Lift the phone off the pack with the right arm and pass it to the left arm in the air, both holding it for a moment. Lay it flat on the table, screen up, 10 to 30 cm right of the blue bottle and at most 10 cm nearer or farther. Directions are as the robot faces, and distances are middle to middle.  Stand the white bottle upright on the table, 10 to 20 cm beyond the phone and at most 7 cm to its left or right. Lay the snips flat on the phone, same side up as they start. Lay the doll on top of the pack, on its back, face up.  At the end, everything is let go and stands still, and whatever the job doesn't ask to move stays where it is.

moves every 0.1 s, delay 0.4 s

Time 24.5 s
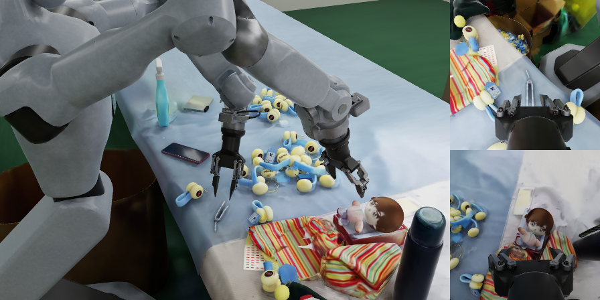C533 R578669471533592522555500416089e496546408 L503704506485589457406500534043e462589596

hold
L500504498
L499509495
L497515492
L496518491
L496517492
L497515493
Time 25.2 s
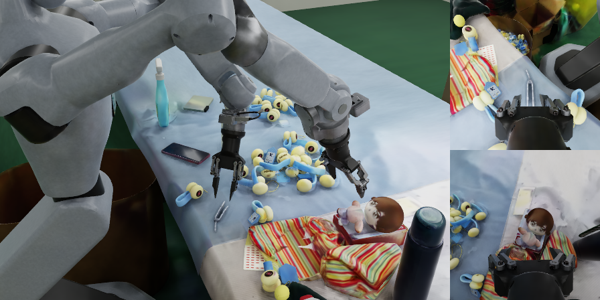C533 R578669471533592522555501416089e496546409 L503705505485589457406501534043e462590595

L498511495
L498508496
L499504498500499500460
L500501500500499500460
L500499500500500500470
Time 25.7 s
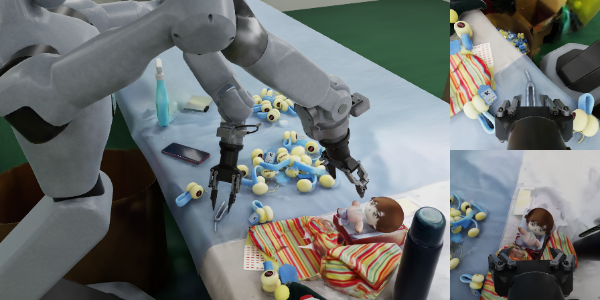C533 R578669471533592522555501416089e496546409 L501713501485589457406500534043e466594592

L499499500500500500481
L499499500500500500481
L499499500500500500481
hold
L500492501
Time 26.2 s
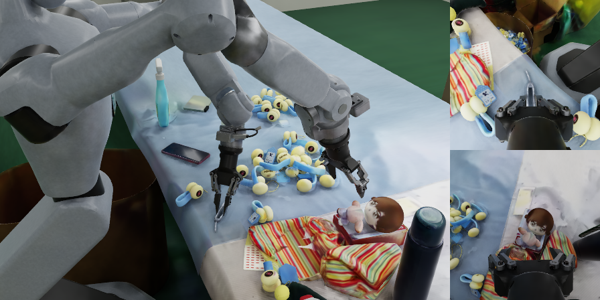C533 R578669471533592522555501416089e496546409 L501715500485589457406500533019e466595592

L499485502
L496474509500497500490
L493466515500494500490
L488470526499488499490
L484476534499484499490
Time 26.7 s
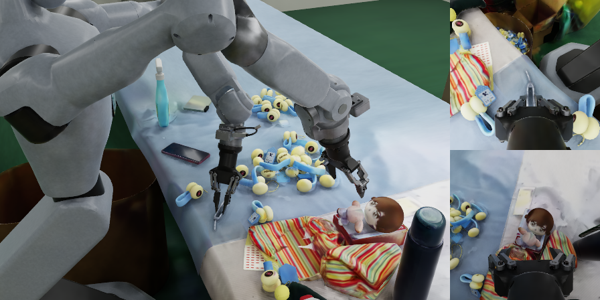C533 R578669471533592522555501416089e496546409 L501714501485589457406500533019e466595592

L477487546500479501490
L476493552499475500490e418504533
L474497557499472500490e408507527
L474498556499472500490
L475497555499472500490
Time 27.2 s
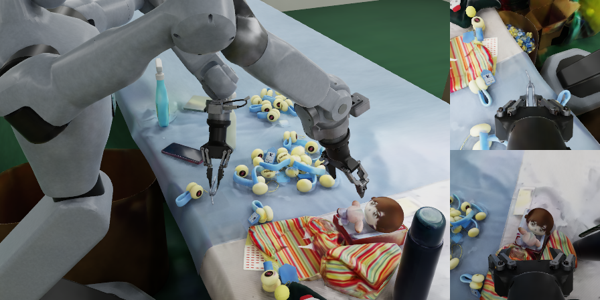C533 R578669471533592522555501416089e496546409 L496700515495590456401501512019e445588606

L474498557500472501490
L474499558500472501490
L476498558499471500490
L477504554499473500490
L478510550500476500490e462486485
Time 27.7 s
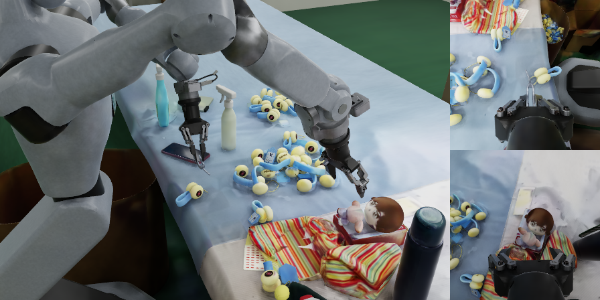C533 R578669471533592522555501416089e496546409 L484699546518589459408501462019e401588615

L482520541500480501490e484485493
L484528536501484501490
L489525523500490501490
L490521514500494501490
L497514506
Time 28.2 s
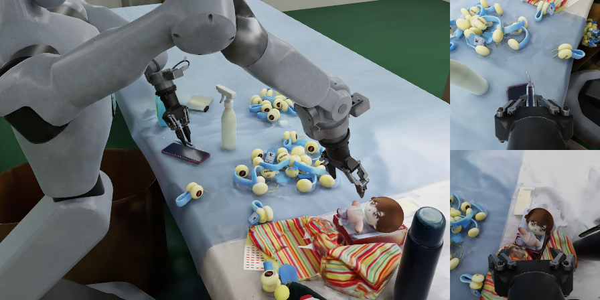C533 R578669471533592522555501416089e496546409 L474700572535589470433501426019e371586608

L497511501
L500506500
L500503500
L500501500
hold
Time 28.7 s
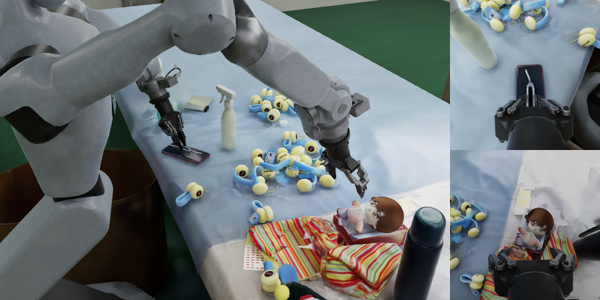C533 R578669471533592522555501416089e496546409 L469710582539589477447501415019e371584608

hold
L500500501500500501535
L500500501500500501535
L501499500500500500528
L500498500500500500510
L497493502
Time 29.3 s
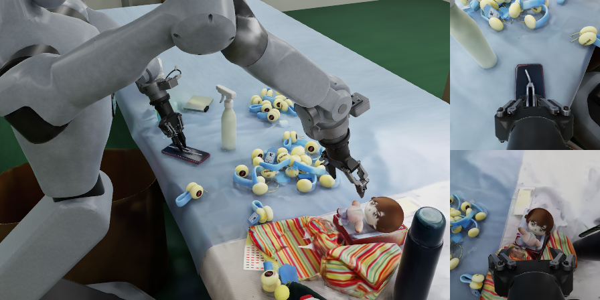C533 R578669471533592522555501416089e496546409 L469712582539589477447501415022e372584609

L494487503
L489473507500500500536
L484461510500500500536
L485458512500499499525
L486461510500500499508
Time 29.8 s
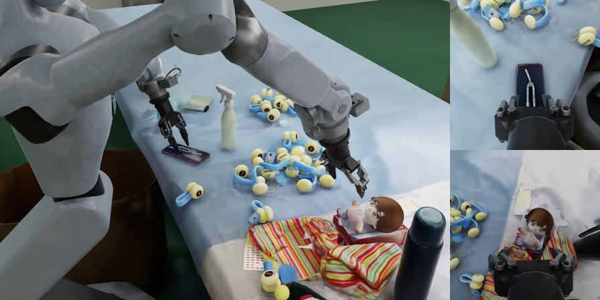C533 R578669471533592522555501416089e496546409 L468710583538589476447500415053e369584607

L490473508e484483486
L494483506e493485492
L496492501
L499497500
hold
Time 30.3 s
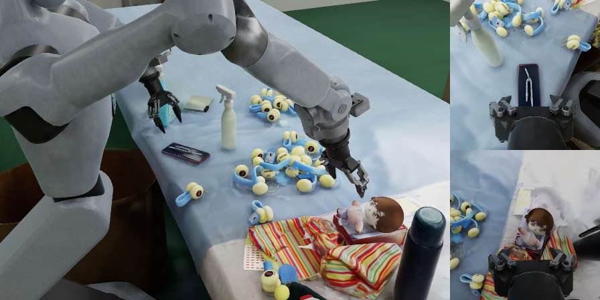C533 R578669471533592522555501416089e496546409 L460693588538589476447500415089e354579598

hold
hold
hold
hold
hold
